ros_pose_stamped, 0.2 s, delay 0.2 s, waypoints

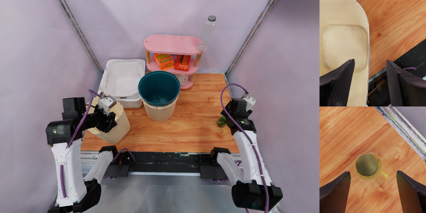R 232 -404 188, 60 -55 -58, -67 -74 3, 65. L 138 261 291, 57 -40 -72, -60 -80 -3, 46. Camera -112 11 859, 51 2 -86, 2 -100 -2
right_pose: {position: {x: 0.2316, y: -0.4035, z: 0.1879}, orientation: {x: 0.832, y: -0.311, z: 0.424, w: 0.175}}
right_gripper: {position: 0.0654}
left_pose: {position: {x: 0.1382, y: 0.2614, z: 0.2909}, orientation: {x: 0.879, y: -0.295, z: 0.360, w: 0.107}}
left_gripper: {position: 0.0456}

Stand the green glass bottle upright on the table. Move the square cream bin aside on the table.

right_pose: {position: {x: 0.2538, y: -0.4101, z: 0.1789}, orientation: {x: 0.833, y: -0.300, z: 0.437, w: 0.161}}
right_gripper: {position: 0.0649}
left_pose: {position: {x: 0.1455, y: 0.2624, z: 0.2500}, orientation: {x: 0.869, y: -0.308, z: 0.372, w: 0.106}}
left_gripper: {position: 0.0448}
